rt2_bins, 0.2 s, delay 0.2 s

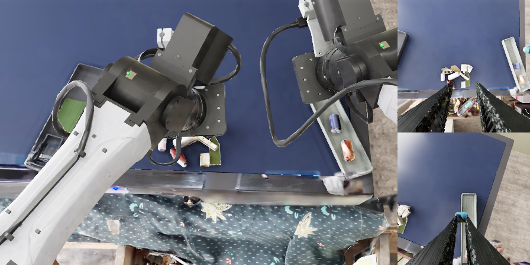R 506 -112 195, 52 14 -84, 28 -96 1, 16. L 434 62 212, 47 -13 -87, -5 -99 12, 45. Camera -15 21 940, 50 5 -87, 1 -100 -5

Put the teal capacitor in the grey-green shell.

0 130 126 124 126 129 127 222 127 125 124 128 128 129 134
